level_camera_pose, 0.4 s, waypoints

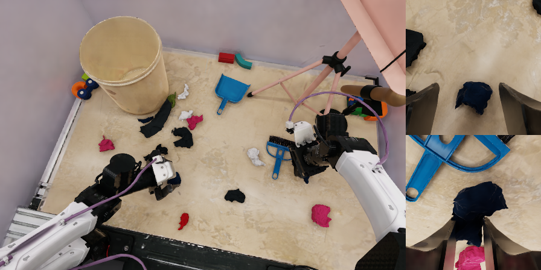R 317 711 126, -5 99 14, 95 0 33, 29. L -96 696 113, 81 48 32, 35 2 -94, 72. Camera 755, 0 94 33, 100 0 0
R579678282495599514595500533029 L476674278581548532535502406072

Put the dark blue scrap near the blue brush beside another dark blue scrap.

R568663279494599514595501532025 L472670277579553530536499407073
